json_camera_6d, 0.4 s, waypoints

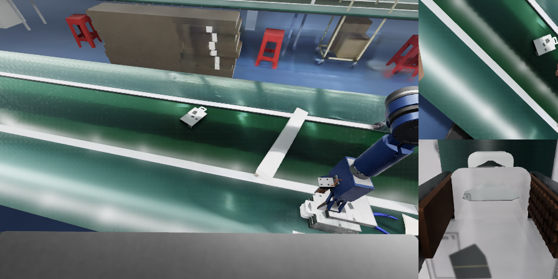R 356 192 543, 0 64 77, 23 -75 63, 43. L -481 -199 171, 0 10 100, 83 -55 5, 75. Base. Camera 684, 0 -64 -77
{"right": {"position": [0.356, 0.192, 0.543], "rotation": [-0.973, -0.178, 0.145, 0.229, -0.746, 0.625], "gripper": 0.043}, "left": {"position": [-0.481, -0.199, 0.171], "rotation": [-0.554, -0.829, 0.081, 0.832, -0.552, 0.052], "gripper": 0.075}, "base": [0.000, 0.000, 0.000]}

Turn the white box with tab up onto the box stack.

{"right": {"position": [0.355, 0.198, 0.550], "rotation": [-0.974, -0.179, 0.141, 0.227, -0.749, 0.622], "gripper": 0.040}, "left": {"position": [-0.481, -0.199, 0.171], "rotation": [-0.553, -0.829, 0.080, 0.833, -0.551, 0.052], "gripper": 0.075}, "base": [0.000, 0.000, 0.000]}
